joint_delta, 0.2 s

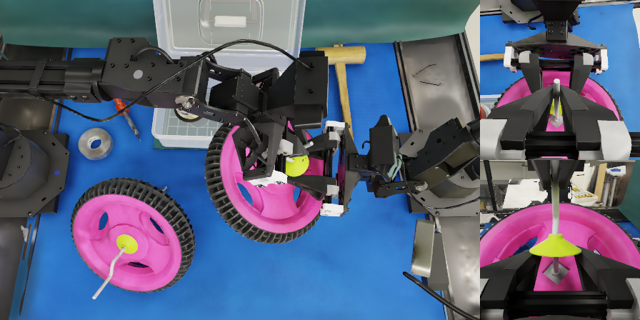R joints 25 -13 62 -141 55 155, -57 -94 231, 11 99 -2, 99 -11 1, 32. L joints -7 17 -25 3 54 -2, -61 -109 313, -6 -68 -73, -100 9 0, 4. Camera -266 -23 805, 35 1 -93, 0 -100 -1

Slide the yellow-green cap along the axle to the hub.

R500498501499493503528 L500500500500500500496
